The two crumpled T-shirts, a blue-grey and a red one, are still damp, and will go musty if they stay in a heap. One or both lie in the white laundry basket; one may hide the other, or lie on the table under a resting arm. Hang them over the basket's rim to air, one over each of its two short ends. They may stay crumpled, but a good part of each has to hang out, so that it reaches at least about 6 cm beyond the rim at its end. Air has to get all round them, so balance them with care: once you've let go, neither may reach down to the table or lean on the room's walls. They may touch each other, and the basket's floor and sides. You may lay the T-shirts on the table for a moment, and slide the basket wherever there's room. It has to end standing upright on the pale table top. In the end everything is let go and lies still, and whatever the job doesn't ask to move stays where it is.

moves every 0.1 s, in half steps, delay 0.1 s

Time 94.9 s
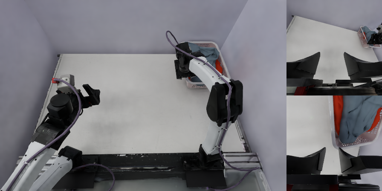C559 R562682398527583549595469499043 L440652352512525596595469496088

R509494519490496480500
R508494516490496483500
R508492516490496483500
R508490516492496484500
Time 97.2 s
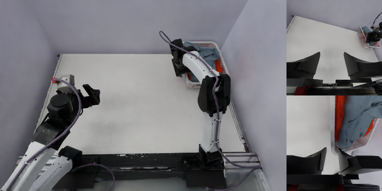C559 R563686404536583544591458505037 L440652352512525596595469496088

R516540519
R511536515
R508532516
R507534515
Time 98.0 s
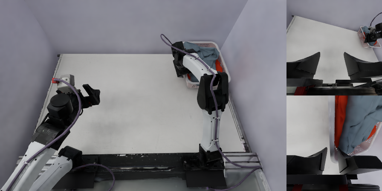C559 R566692408537582544590457505037 L440652352512525596595469496088

R504528508
R504524505
R502522504
R502522504
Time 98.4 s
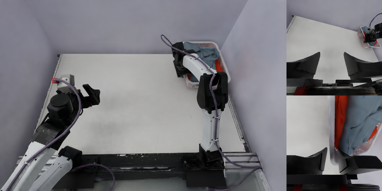C559 R566693408536582544590457505037 L440652352512525596595469496088

R502522504
R502522504
R503520502
R502516501
R500512503
R499506502
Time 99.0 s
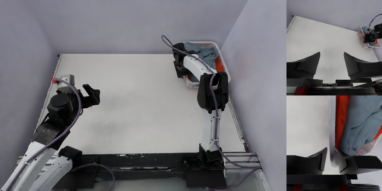C559 R567695409535583544591459505037 L440652352512525596595469496088

R499504502
R498502499500500500463
R500502500500500500463
R498502499500500500477
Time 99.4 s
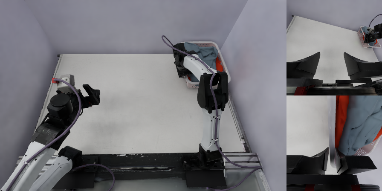C559 R568695409536582544591458505012 L440652352512525596595469496088

R494502495497500500488
R494502495497500500488
R494502495497500500488
R467500484
R441500472497498500490
R436498469
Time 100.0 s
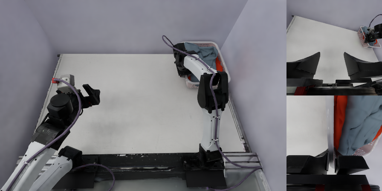C559 R567695409536582545591458504013 L440652352512525596595469496088

R417498455497496500490
R410496443496492499490
R425496444494494501490
R420496433493490503490
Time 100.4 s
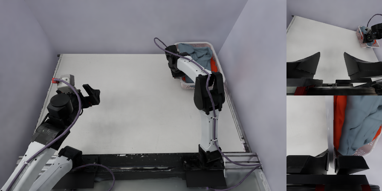C559 R555695406536580548590456506013 L440652352512525596595469496088

R419496424492488504490
R429496427492488504490
R424496424492486504490
R423496422492484504490
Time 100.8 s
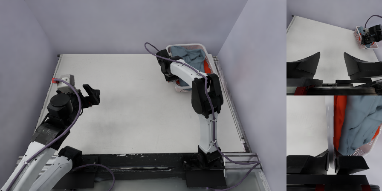C559 R545695399533580550589456512013 L440652352512525596595469496088

R431496428492486504490
R428496421492480504490
R429496414492476504490
R439496420492478504490
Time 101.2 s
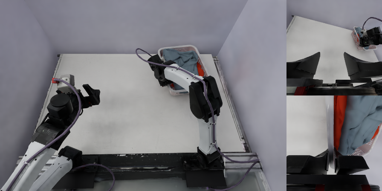C559 R537695392530580552588455518013 L440652352512525596595469496088

R439496414492472504490
R438496411492468504490
R448496418492470504490
R444496410490464503490
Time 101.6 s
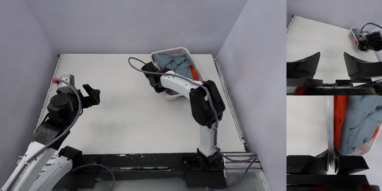C559 R528695381523580556584455530013 L440652352512525596595469496088

R442496409490460503490
R451496418492462504490
R448494411490458503490
R446494410490454503490
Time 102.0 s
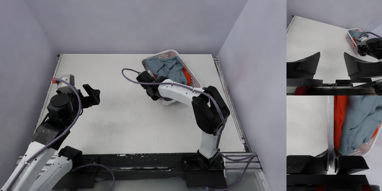C559 R522695371514580558578455543013 L440652352512525596595469496088

R455496419490458503490
R453494412490454503490
R452494406490450503490
R463496422490458503490
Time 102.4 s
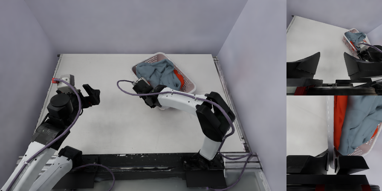C559 R517695362505580560570455555013 L440652352512525596595469496088

R462494416490452503490
R461494418490450503490
R470494429492456501490
R468494428492456501490
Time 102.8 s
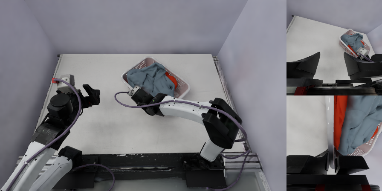C559 R513695352494581559559455567013 L440652352512525596595469496088

R471494435492456501490
R477494436492458501490
R481494444492464501490
R483494448492466501490
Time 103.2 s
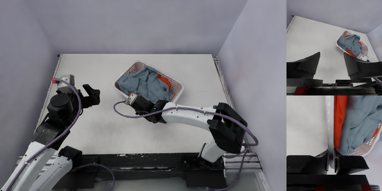C559 R509695346485581557548456576013 L440652352512525596595469496088

R485494452493468500490
R487494453493470500490
R487494453493470500490
R487494456493470500490
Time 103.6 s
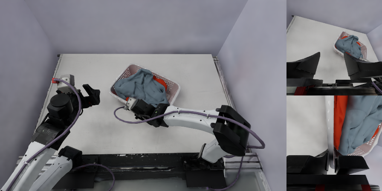C559 R508695343481581555542456579013 L440652352512525596595469496088

R489494457493472500490
R489494457493472500490
R491494464493476500490
R493494468494480501490
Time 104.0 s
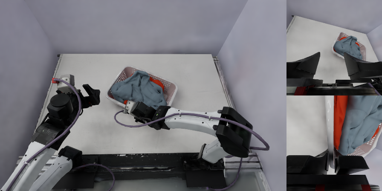C559 R507695340477581553537456582013 L440652352512525596595469496088

R495494472494482501490
R496494475496484499490
R496494475496486499490
R497494476494486498490
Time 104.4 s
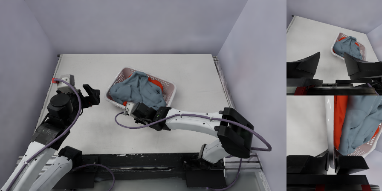C559 R507695339476581553535457583013 L440652352512525596595469496088

R498494479496488499490
R499494484496490499490
R501494491
R503494500
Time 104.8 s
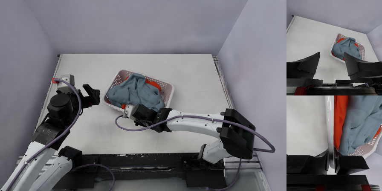C559 R506695336473583548530459586013 L440652352512525596595469496088

R502494504
R503494507
R503494507
R503494507
R503494507
R500496507
R500496507
R500496507
R500496507
R499496504502504501524
R499496504502504501524
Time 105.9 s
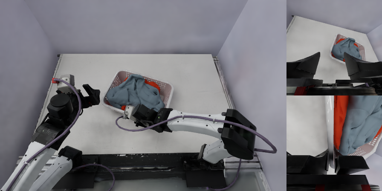C559 R507695335473584548529460587024 L440652352512525596595469496088

R498496506502502501522
R494494508
R493494507502502504500
R491494506
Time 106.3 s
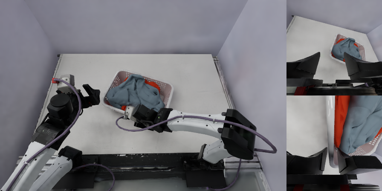C559 R507695335474584547528460587035 L440652352512525596595469496088

R491494506
R503454485
R517416463
R521408471503516507508
R519422487500532510508
R521464515495548506510
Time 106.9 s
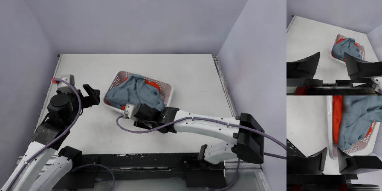C559 R506680332467580550533460586042 L440652352512525596595469496088

R522496528490556503500
R518508537489560505507
R510508544491562506500
R506502546493560510507
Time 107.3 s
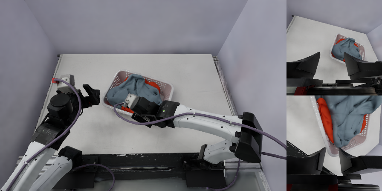C559 R506678337476581554554465576050 L440652352512525596595469496088

R503500547495562511505
R505500548493562513508
R505502548493562513505
R505502548495562511507
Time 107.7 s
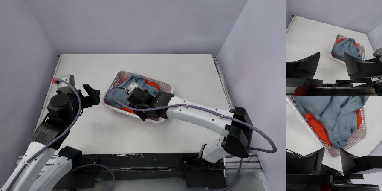C559 R503675346484580558577474558059 L440652352512525596595469496088

R506504546493562510500
R505504545493562510507
R507504545493562510505
R510506544493562510508
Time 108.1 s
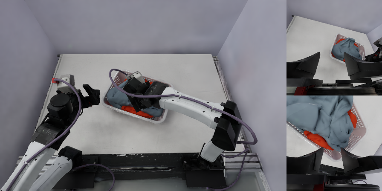C559 R501673352491580559590481539066 L440652352512525596595469496088

R510506544493562510505
R510506544491562509507
R510508544491562509505
R511508543493562507508
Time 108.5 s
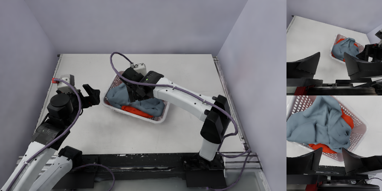C559 R498670360499581558599491514074 L440652352512525596595469496088

R514510539491562506505
R520514524492548501500
R521516522493544500505
R524518517491542499505
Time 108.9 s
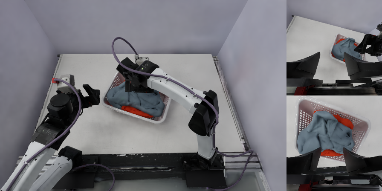C559 R497669366506583555600499491080 L440652352512525596595469496088

R516514522493540500500
R519516518494532495500
R522520511492528494500
R522520511493526493500
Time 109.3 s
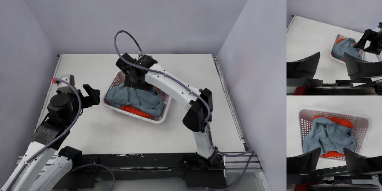C559 R496667369509584553597503478083 L440652352512525596595469496088

R519518514494528495500
R518520516494528495500
R519520514494528495500
R520522510493524493500
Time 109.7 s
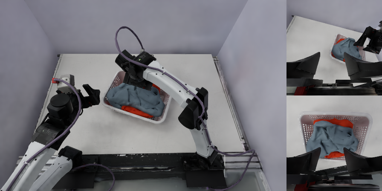C559 R495666372512585552595506468083 L440652352512525596595469496088

R522524504491518491500
R523524499493512490500
R524524497494510488500
R521524498494508488500
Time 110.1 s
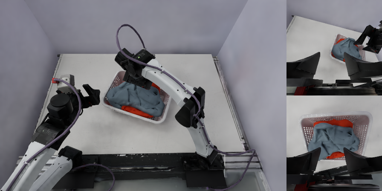C559 R495666372514585550593506463083 L440652352512525596595469496088

R520524500495506489500
R517522500497506490500
R513514502497504493500
R512512501497502493500
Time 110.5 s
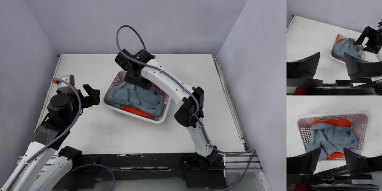C559 R497668373517586549592503461083 L440652352512526596595469496088

R508510499
R504506498
hold
hold
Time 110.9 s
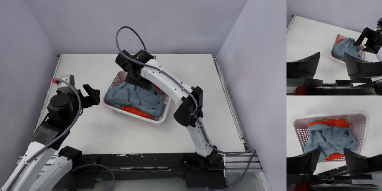C559 R498670373520586547592501461083 L440652352512526596595469496088

hold
R499524502502498504500
R499552504503496507500
R497568508505494511500
R483552520512494521500
R472530529517492527500
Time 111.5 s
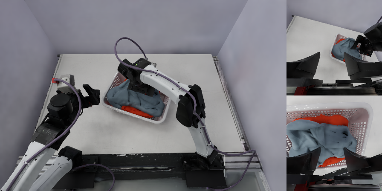C559 R502686371524587544592495461083 L440652352512526596595469496088

R465518529516492529500
R468516524514492525500
R469506522511492523500
R472510522509494519500
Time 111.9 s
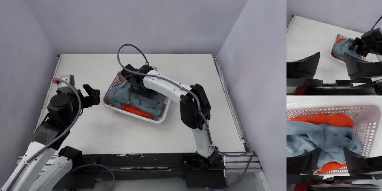C559 R501689372518586548593501462083 L440652352512526596595469496088

R470514521507494517500
R474518516506494516500
R477522511502494514500
R479522509501494513500
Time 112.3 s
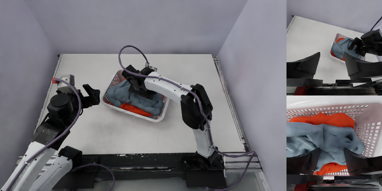C559 R500691373516585551593506462083 L440652352512526596595469496088

R481526509499492512500
R484530506499492512500
R486530502497492510500
R487528501495494506500
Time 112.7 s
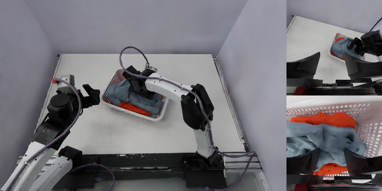C559 R499692375512584553592510463083 L440652352512526596595469496088

R488524499494494505500
R490524497492494504500
R490524497492494504500
R490524497492494504500
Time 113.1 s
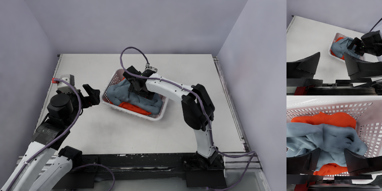C559 R499692375512584553592510463083 L440652352512526596595469496088

R491524496493494503500
R491524496494494501500
R492524494494496501500
R495522494494496501500
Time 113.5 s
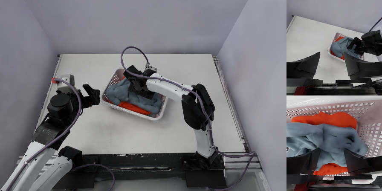C559 R498692376509584554593513465083 L440652352512526596595469496088

R497520490494496498500
R500520490494498498500
R501518488494498495500
R501518488494498495500
